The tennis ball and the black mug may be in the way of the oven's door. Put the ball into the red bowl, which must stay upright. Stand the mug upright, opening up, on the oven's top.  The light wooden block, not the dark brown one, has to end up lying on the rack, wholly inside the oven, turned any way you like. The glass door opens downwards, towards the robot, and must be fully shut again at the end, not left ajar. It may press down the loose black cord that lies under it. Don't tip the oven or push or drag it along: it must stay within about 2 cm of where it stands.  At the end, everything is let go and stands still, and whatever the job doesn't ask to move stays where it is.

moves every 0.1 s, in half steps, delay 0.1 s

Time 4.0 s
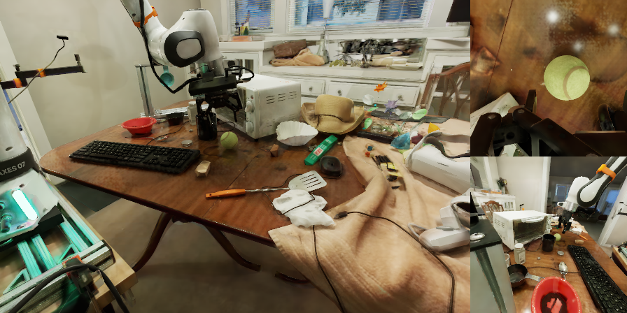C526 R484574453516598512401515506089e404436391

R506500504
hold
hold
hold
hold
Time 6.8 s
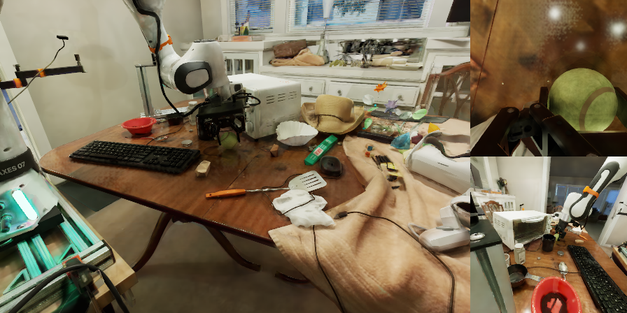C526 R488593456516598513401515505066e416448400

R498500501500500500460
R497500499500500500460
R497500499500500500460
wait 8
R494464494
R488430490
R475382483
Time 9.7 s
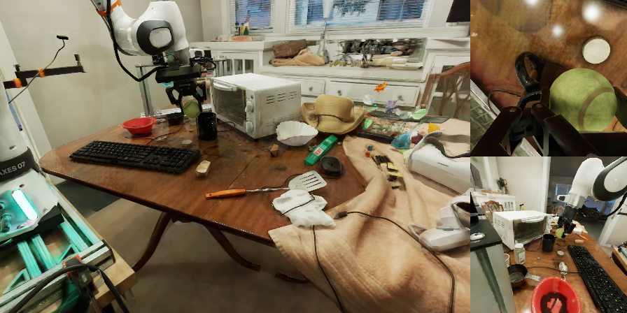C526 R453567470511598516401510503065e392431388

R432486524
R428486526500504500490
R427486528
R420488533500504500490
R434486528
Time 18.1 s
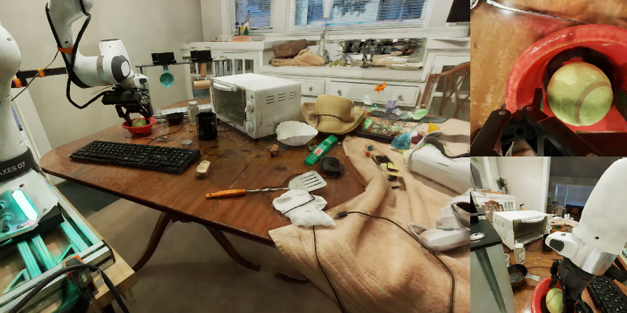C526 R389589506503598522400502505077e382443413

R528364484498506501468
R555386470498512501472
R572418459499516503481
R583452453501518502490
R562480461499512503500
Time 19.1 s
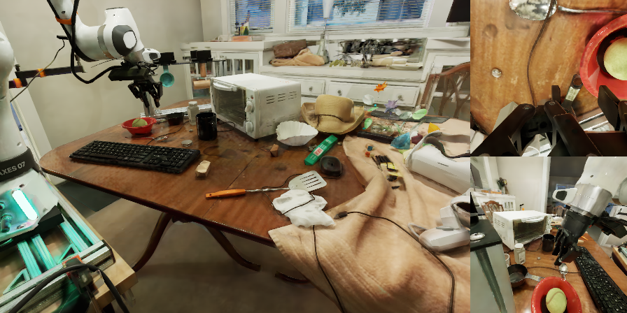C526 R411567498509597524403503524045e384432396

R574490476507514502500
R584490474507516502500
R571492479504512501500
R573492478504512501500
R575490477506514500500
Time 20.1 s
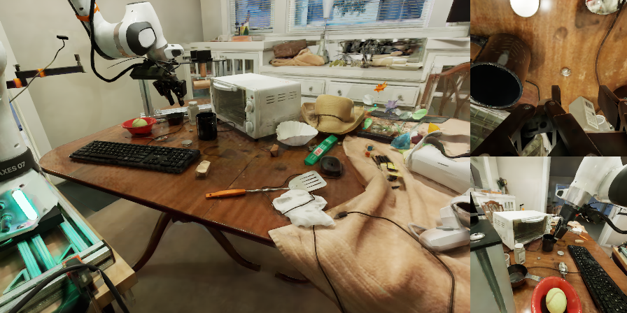C526 R438563489515595527411502545045e388431392

R567496485504510501500
R552498490504508501500
R542506498
R536512504503502501500
R532516507
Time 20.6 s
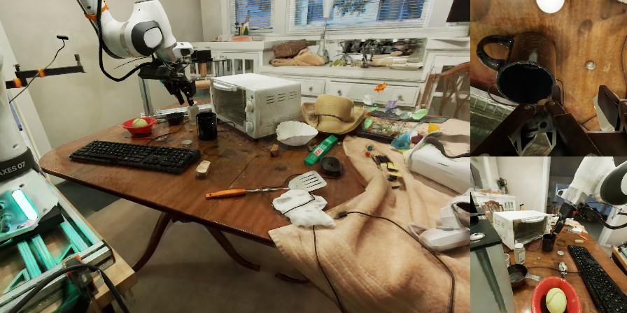C526 R448562485518594528414501551045e390431391

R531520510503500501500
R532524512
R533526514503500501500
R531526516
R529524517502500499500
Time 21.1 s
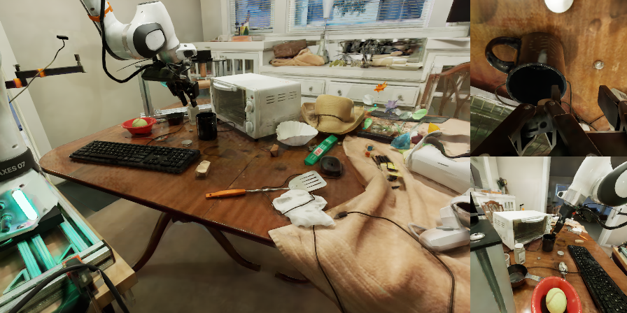C526 R451564484518594528415501553045e391432391

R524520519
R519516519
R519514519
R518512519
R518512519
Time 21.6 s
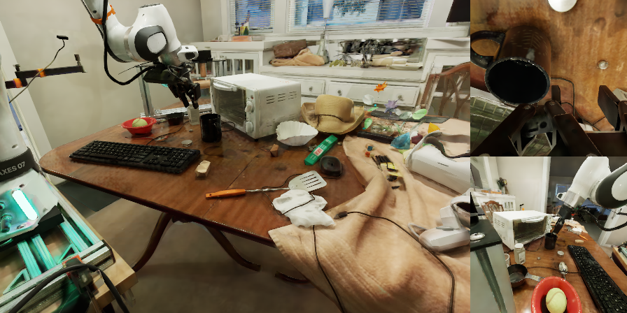C526 R452565484519594529416501554045e392433393

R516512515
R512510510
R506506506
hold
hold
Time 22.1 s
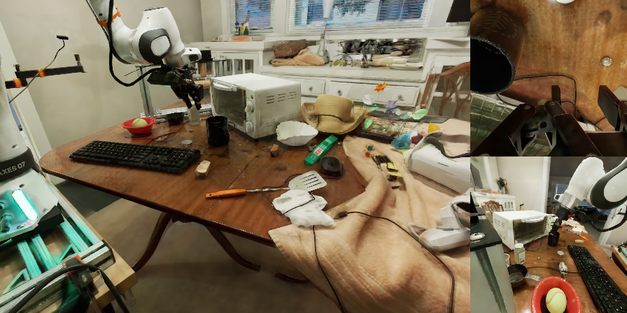C526 R454567486519594529415500553045e394434395

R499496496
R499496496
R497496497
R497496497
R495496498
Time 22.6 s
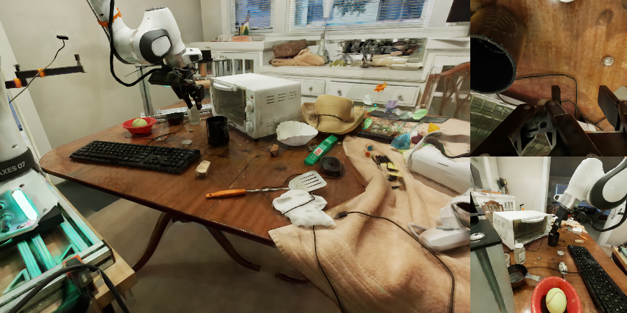C526 R455567487519594529415501553045e394434395

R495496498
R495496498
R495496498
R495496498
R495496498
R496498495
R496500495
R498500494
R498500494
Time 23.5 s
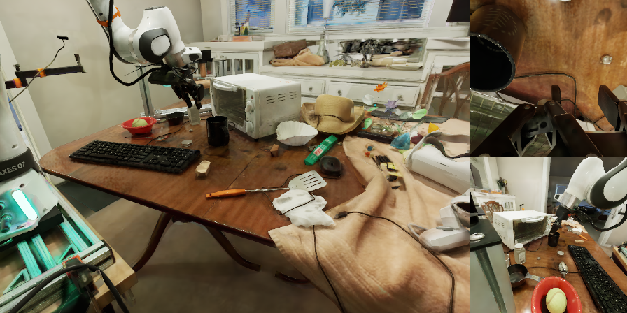C526 R454566487519594529415500553045e394434395

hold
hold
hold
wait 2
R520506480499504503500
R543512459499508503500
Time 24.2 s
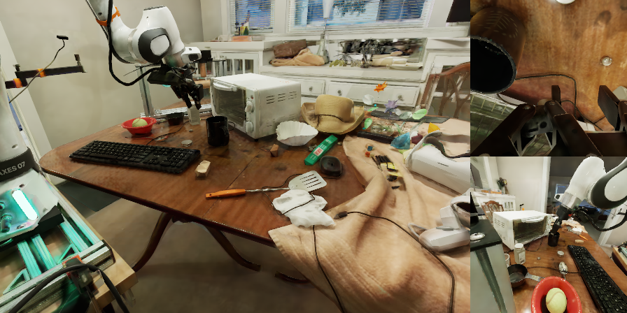C526 R454566486519594529415500553045e394434394

R541510460498508501500
R551516452500508500500
R553518451500508500500
R553520451499508498500
R549536470
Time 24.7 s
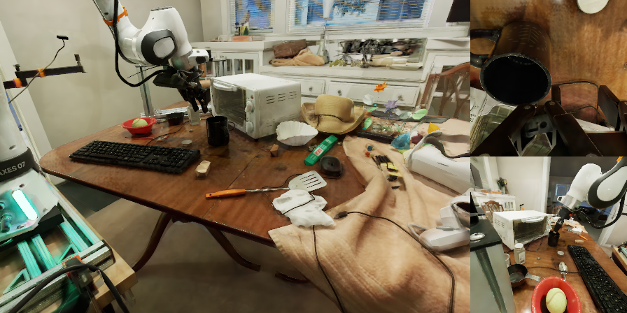C526 R462568477519594527419499559045e396434393

R536546489
R529556504
R522552513
R522548520
R521540524
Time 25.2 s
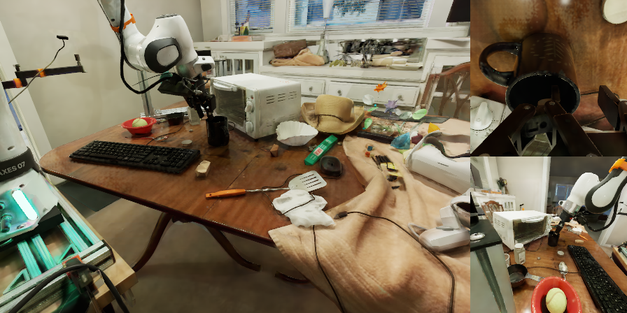C526 R467574472520594526420500561045e400436394

R522536526
R522534526
R521534524
R521532524
R521532524
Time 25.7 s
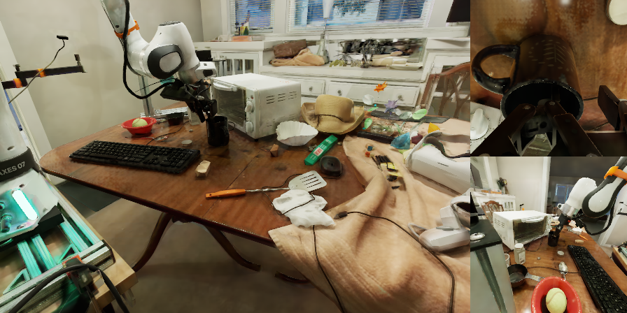C526 R468578473520594526420500561045e403438397

R521528522
R518524521
R518518519
R517516517
R517514517
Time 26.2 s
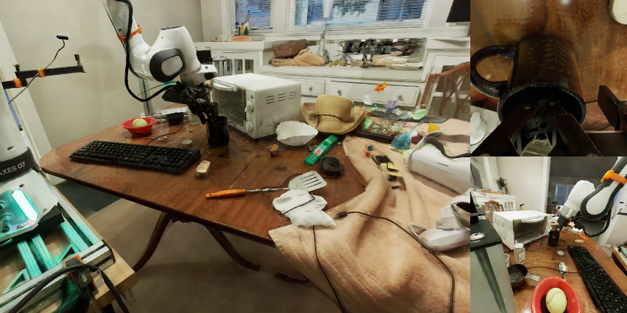C526 R468580474520594526420500561045e404440398

R516514515504500499460
R514514514502500499460
R510512509502500499460
R506506506500500500468
R501500504500500500477
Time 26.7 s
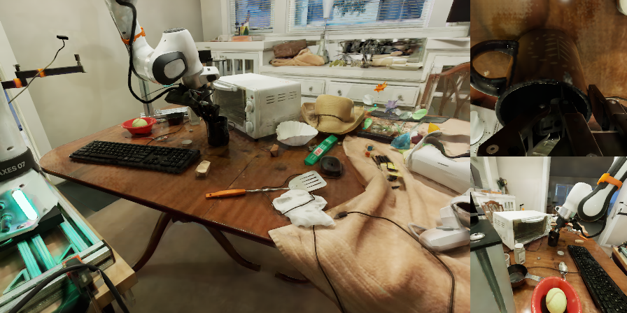C526 R470582476520594527420500560019e406442400

R498496501500500500486
R497496497500500500491
R497496497500500500491
R497496497500500500491
R497496497
R497496497
R497496497
R497496497
R497496497
R497496497
R497496497
R497496497
R497496497
R497496497
R497496499
R499496498
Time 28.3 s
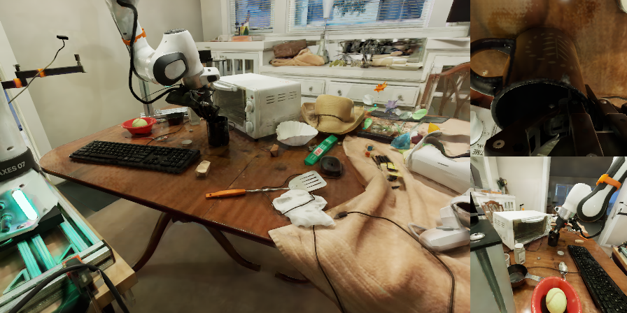C526 R470582477520594527420500560010e406442400

hold
R502496499
R503496501
R503496501
hold
hold
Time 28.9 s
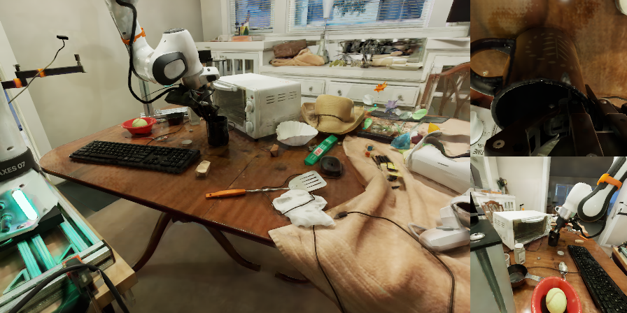C526 R470582476520594527420500560010e406442400

hold
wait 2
R500468500
R500432500
R500388500
R499354496
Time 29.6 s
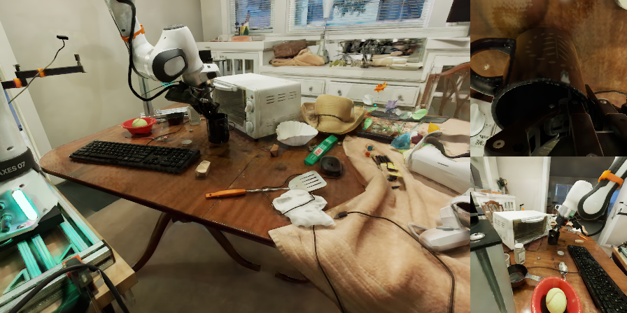C526 R471578477521594528420500560010e404440398

R497334491
R493330488
R492332490
R494338494
R506348517
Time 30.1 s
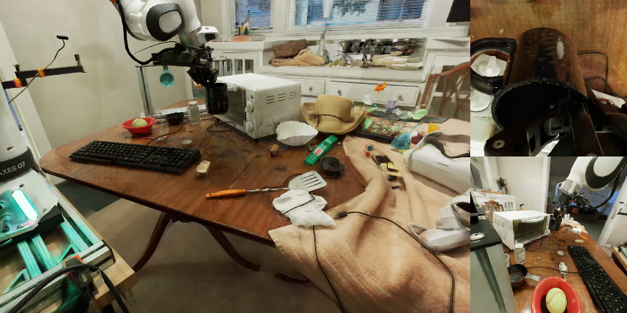C526 R471548477520594529420499559010e392430385

R519354540496506499491
R534390564496508499491
R544424582495510498491
R552454592495510498491
R549482576495510498491
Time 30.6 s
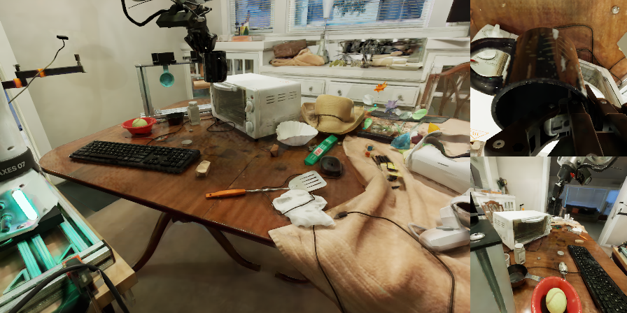C526 R471523484520593530420498559010e386427378

R556500584496510499491
R560510591494512500491
R564510602493512498491
R558512590495510498491
R558512596495510498491
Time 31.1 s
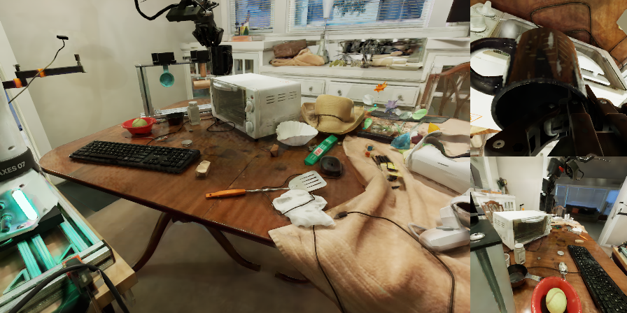C526 R477520496520594529421498561010e392430387

R560514597495512498491
R563512605495512498491
R558514590494512496491
R558516592494512496491
R562518595494512496491
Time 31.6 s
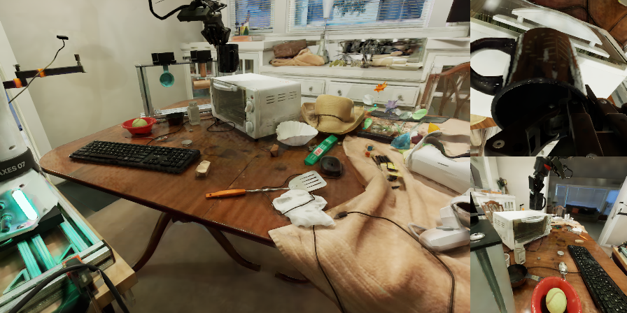C526 R483520510520594529423497563010e400437397

R564516600494512496491
R560516589494512496491
R556530580494512494491
R550538569494510494491
R548544562494510494491
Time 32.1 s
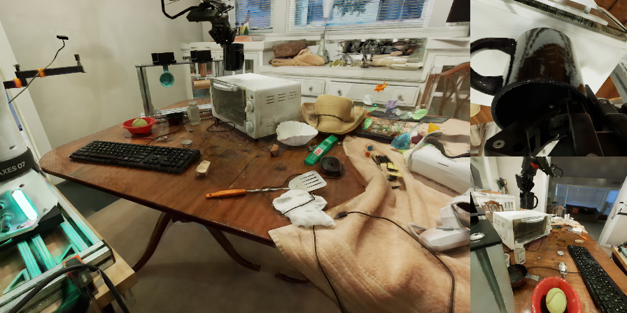C526 R489520523519594528424496565010e406447407

R543542555494510494491
R538538546493510492491
R533536533493510492491
R528536524493510492491
R522536515493510492491
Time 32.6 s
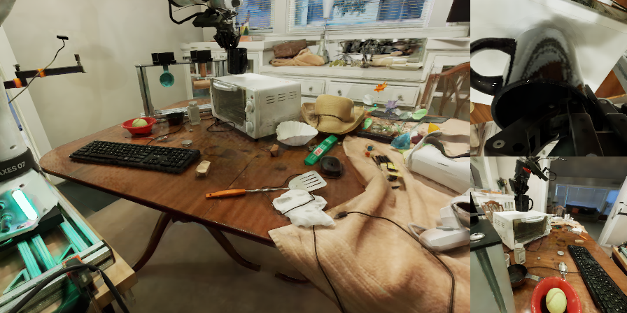C526 R492525530519594528424496565010e410455413

R520538510493510492491
R518538508493508492491
R518534508495508491491
R519530510495508491491
R520524510497508491491
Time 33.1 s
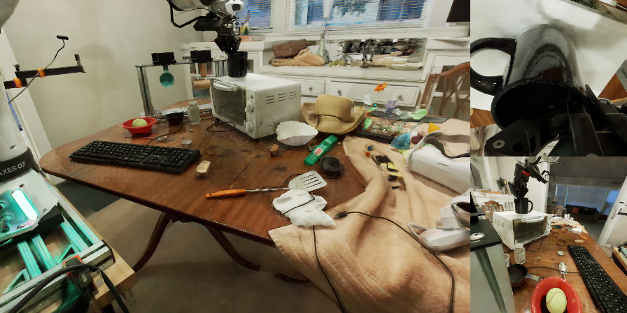C526 R492528530519594527425496566010e411457414

R520522510497508491491
R520520510497508491491
R519520510497508491526
R517518511497508492526
R510514511499506496524
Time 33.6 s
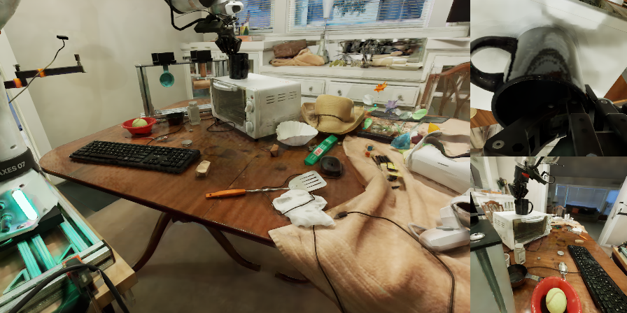C526 R494529530522594526426499567015e411458415

R506512506497504499515
R504512501498502501507
R503508497
R498504494
R496500495
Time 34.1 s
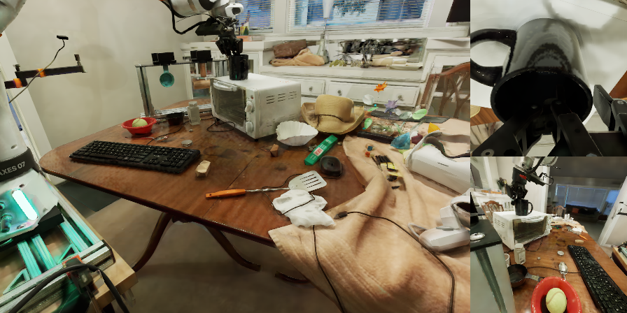C526 R495531532524594525427501569035e411461417

R494498494
R494500494
R494500494
R494498496
R496498495
R497498497
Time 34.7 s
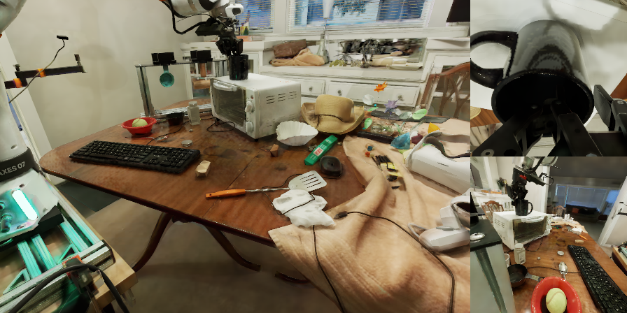C526 R495531532524594524427501569035e411461417

R497496497
R497496497
R497496497
R497498499
hold
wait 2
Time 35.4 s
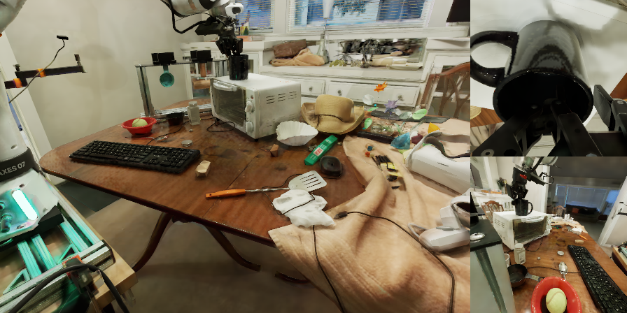C526 R495531532524594524427501569035e411460417

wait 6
R490470491
R482436481
R477428455505504502500
R474434428508510506500
R473454420512512509500
R478484408514516510500
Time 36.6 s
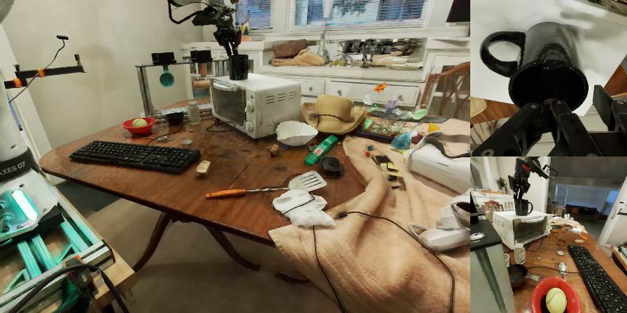C526 R493522527523594526429499570035e409453412

R478506404519520510500
R481520399521522512500
R482518421518518508500
R484516419517518507500
R483512417520520508500
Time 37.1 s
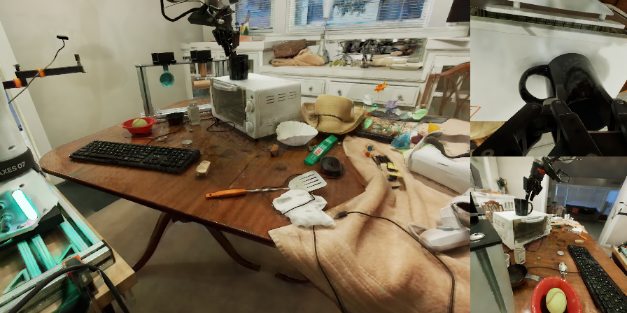C526 R491523511520593531437488576035e404441400

R485512410522522509500
R488508426517516507500
R493516426517516505540
R496526429518516504540
R498538424521520505540
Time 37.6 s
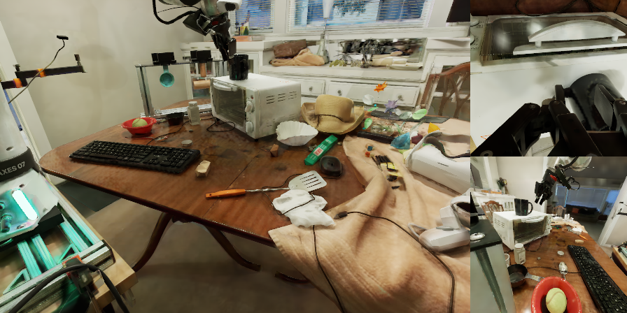C526 R489527497518591538448476582042e399434391

R502528442516514503540
R509542459515512501533
R512548481513510502525
R516556492513510500516
R522556496513510500508
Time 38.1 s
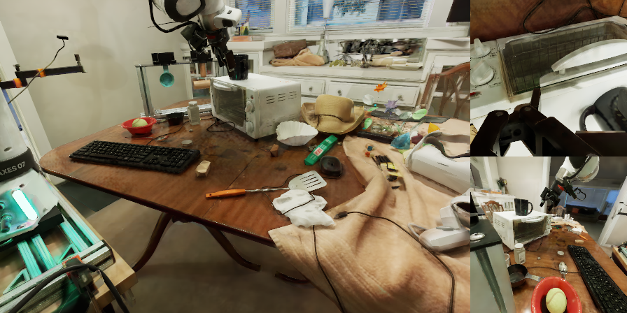C526 R488536488517588544458466584085e398432387

R525540504509506497500
R528534507508506497500
R529528511507504495500
R528526513507504495500
R528526513507504495500
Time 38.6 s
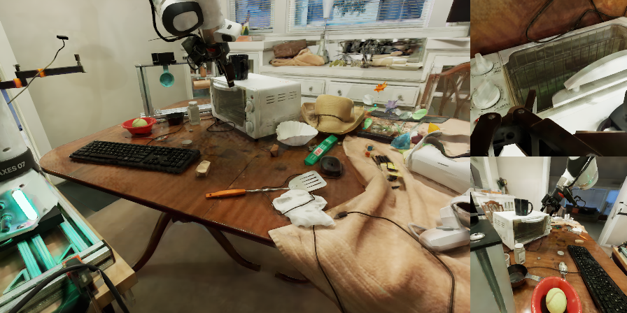C526 R488544487517587546462463584089e401434389

R527524511505504496500
R529522511505502496500
R529520511505502496500
R530518513504502494500
R530514513504502494500
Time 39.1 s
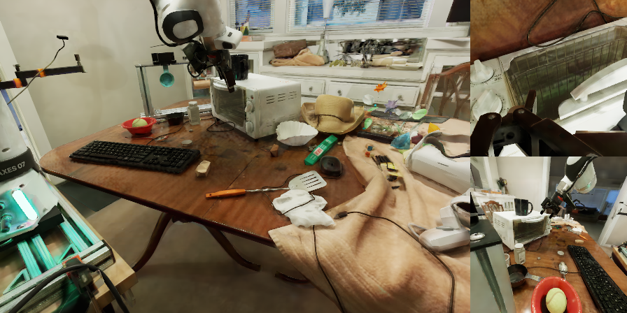C526 R488548487517587547463461585089e403435390

R528508513504502494500
R528504513504502494500
R530500513504502494500
R530498513504502494500
R528498513504500494500
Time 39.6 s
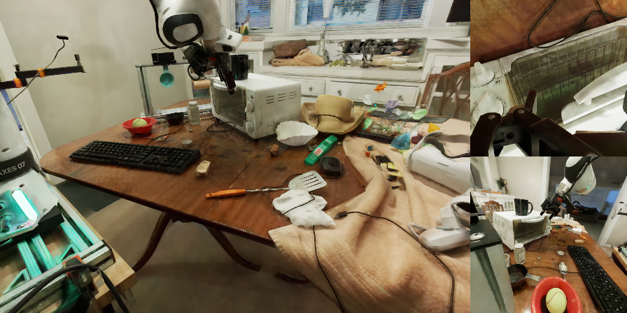C526 R488550487517586547464461585089e404436391

R526500512
R519500512
R512500509
R506500506
hold
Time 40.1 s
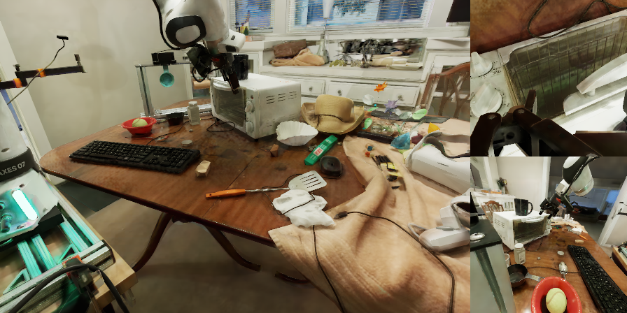C526 R492550488519585549463460584089e405437392

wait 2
R497498497
R497498497
R497498497
R497498497
R497498497
R497498497
R497498497
R497498497
R497498497
R497498497
R497498497
R497498497
R497500497
R494510496
R494524494
R494536494
R496544495
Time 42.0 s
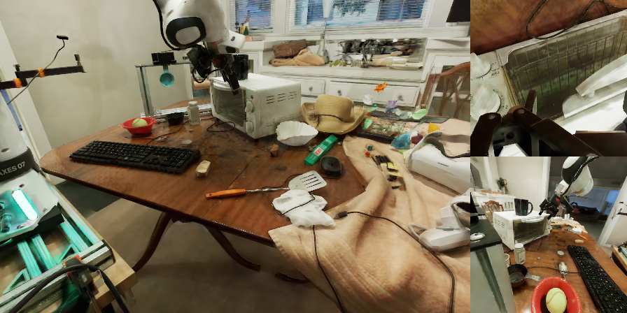C526 R491551488519585549463460584089e406438392

R499540498
R504532501
R508524504
R508518506
R498522501501498497500
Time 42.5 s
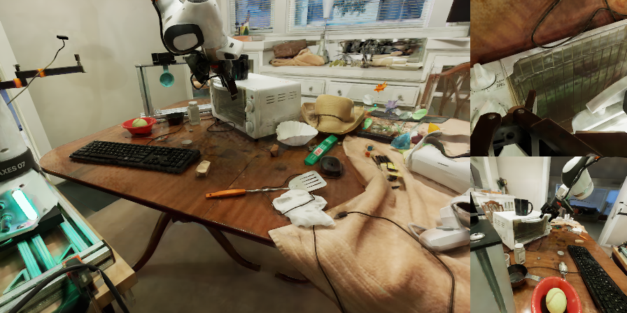C526 R490555487518585549463460584089e407438392

R488526496502494493500
R481534488501492491500
R475536483501490491500
R467542480501488491500
R464546477499486492500
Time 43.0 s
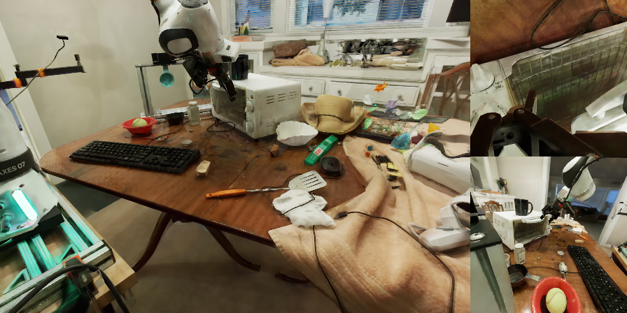C526 R488556486521583552458460581089e408438391

R463546475499486492500
R468546477497488492500
R474544482498490494500
R490536489499494496500
R496532495501494496500
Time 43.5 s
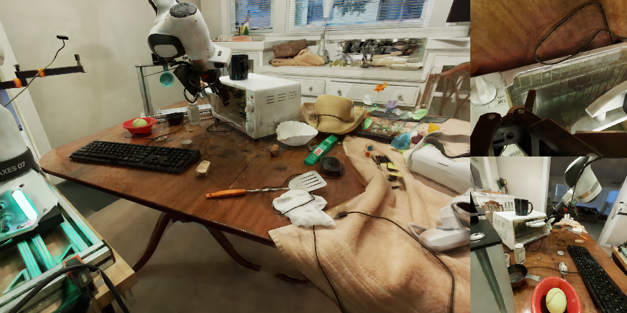C526 R481559483521582554450462578089e410438387

R501530497
R501532497501496496500
R501532497501496497500
R504530499
R507526502
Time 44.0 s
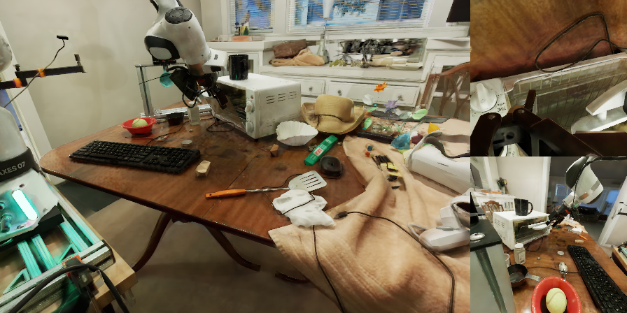C526 R478562481521581555446463575089e414439384

R511520502e542526491
R512518504e537524495
R514518503
R500500500500500500500
hold
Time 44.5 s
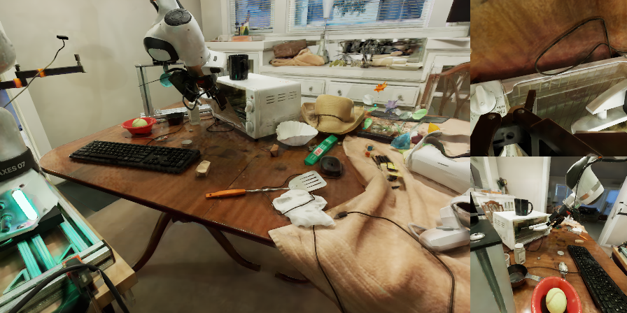C526 R477563481520581555444463574089e416439382

hold
R505498502
R508496504
R506496504e498500505
R506498504
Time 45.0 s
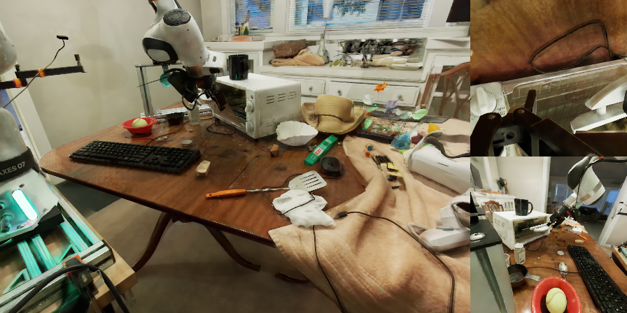C526 R476563480520581555443464574089e416439381

R506498504
R506498504
R506498504
R506498506
R506498506
R506498504
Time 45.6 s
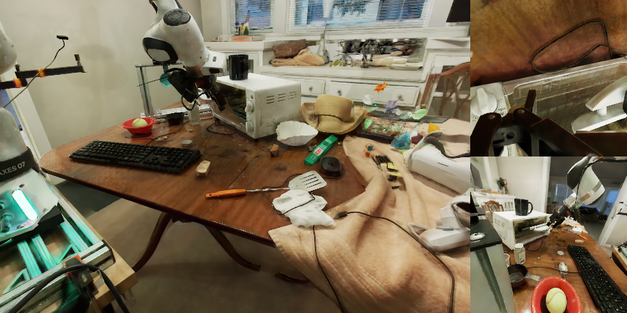C526 R477563480520581555445463575089e416439381

hold
hold
hold
hold
hold
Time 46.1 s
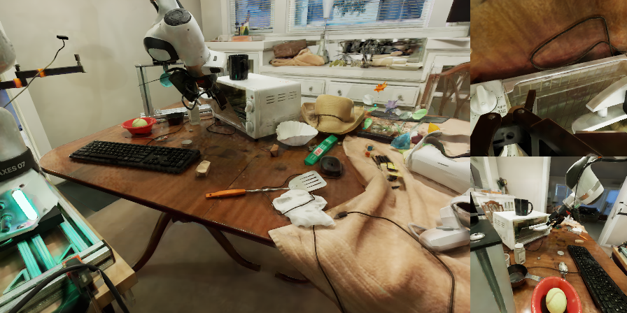C526 R478562481521581555445463575089e416439382

hold
hold
R497502499
R497502499
R496502499
R496502499
R497502499
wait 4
R482502492503492497500
